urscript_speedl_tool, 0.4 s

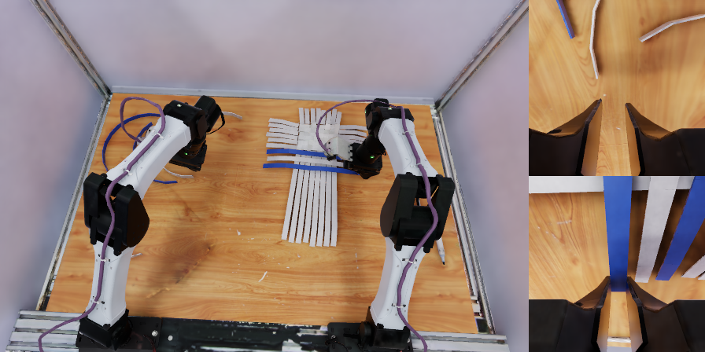R 298 828 383, -15 99 -6, 12 8 99, 14. L -203 791 396, -38 92 10, 14 -5 99, 24. Camera 855, 0 91 41, 100 0 0

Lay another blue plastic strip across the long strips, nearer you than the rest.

speedl(in_tool([0.000, 0.000, 0.000, 0.00, 0.00, 0.00]), a=5) # right
rq_move(255) # right
speedl(in_tool([0.006, -0.001, 0.006, 0.06, -0.06, -0.10]), a=5) # left
rq_move(184) # left
